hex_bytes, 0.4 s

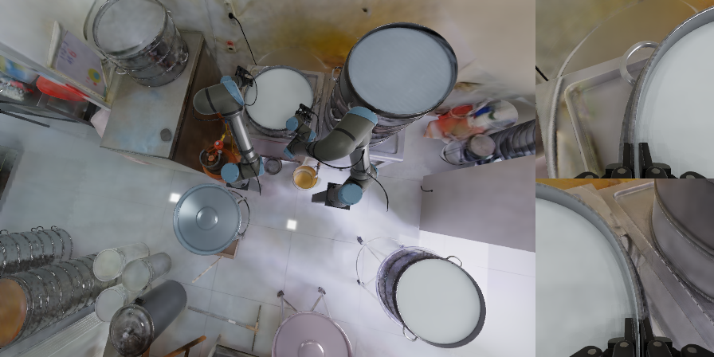R 170 1210 645, 41 71 58, 81 0 -58, 8. L -243 1207 946, 42 70 57, 81 0 -59, 8. Camera 1308, -9 99 14, 100 10 0

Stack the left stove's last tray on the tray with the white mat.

8478057BB800800800FFE8458017C1804808807FFF
